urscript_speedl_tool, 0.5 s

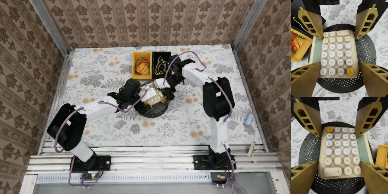R 46 861 509, -66 73 -19, -43 -16 89, 89. L -25 861 471, 53 74 41, 45 16 -88, 88. Camera 952, -3 87 49, 100 3 0

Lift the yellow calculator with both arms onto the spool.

speedl(in_tool([0.000, 0.000, 0.000, 0.00, 0.00, 0.00]), a=5) # right
rq_move(63) # right
speedl(in_tool([0.000, -0.001, 0.000, 0.01, 0.00, 0.00]), a=5) # left
rq_move(64) # left
